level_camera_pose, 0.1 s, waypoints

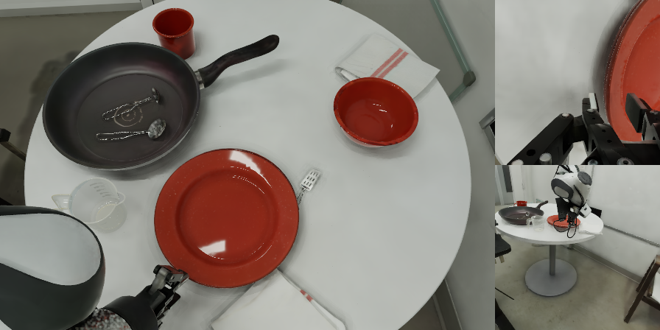R -107 577 82, 27 83 49, 40 -56 72, 34. Camera 640, 0 89 45, 100 -1 0
R473644270527583549540444572034

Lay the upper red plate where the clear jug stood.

R474646272527583549540444573034
